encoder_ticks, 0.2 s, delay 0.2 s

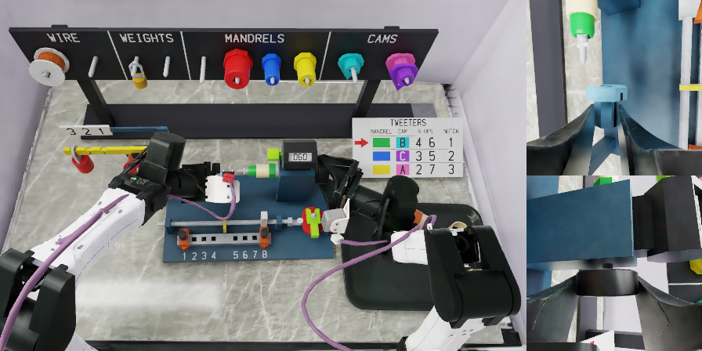R joints 4 105 33 59 -56 -88, 409 -157 126, 48 87 -11, 23 0 97, 64. L joints -22 98 66 -16 31 68, 389 83 120, 32 -69 -65, -89 2 -46, 26. Camera -24 5 951, 46 -3 -89, -2 -100 3
2090,3242,2428,2725,1405,1045,64,1796,3165,2798,1861,2398,2817,26

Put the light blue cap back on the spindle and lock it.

2090,3242,2428,2725,1405,1045,23,1776,3173,2812,1919,2360,2796,0
